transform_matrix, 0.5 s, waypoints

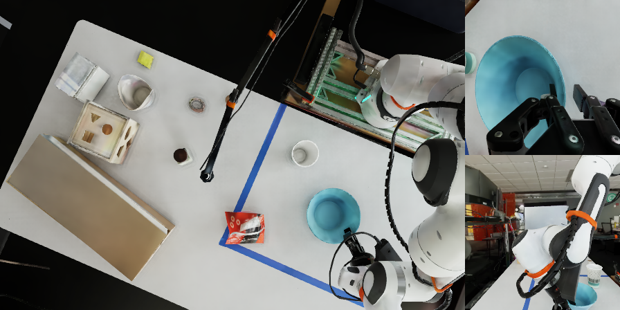R 424 52 55, -49 -24 -84, 39 80 -46, 30. Camera 393 -369 1318, -5 -2 -100, -38 93 0
matrix: -0.778 0.389 -0.493 0.424 0.550 0.800 -0.237 0.052 0.302 -0.456 -0.837 0.055; gripper: 0.030

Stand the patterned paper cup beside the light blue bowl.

matrix: -0.778 0.387 -0.495 0.436 0.548 0.803 -0.233 0.055 0.308 -0.452 -0.837 0.081
